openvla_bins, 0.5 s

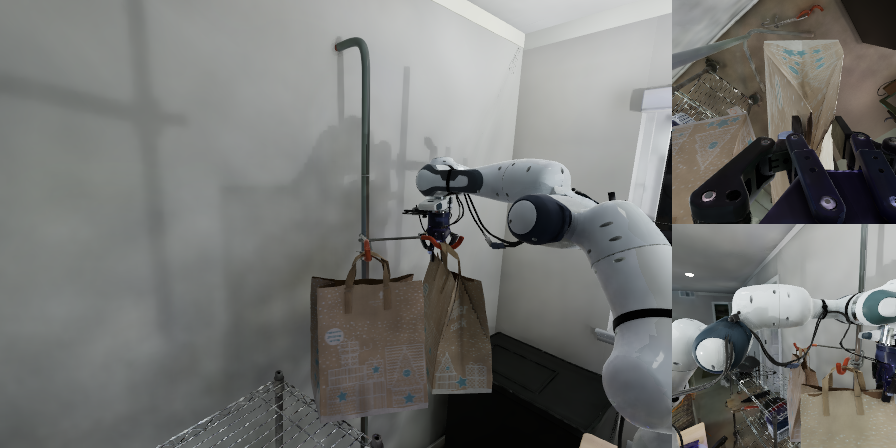R 357 121 1157, -1 99 10, 100 1 -2, 32. Camera 605, 1 -98 -17

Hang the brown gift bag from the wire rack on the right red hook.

130 128 128 128 128 128 255
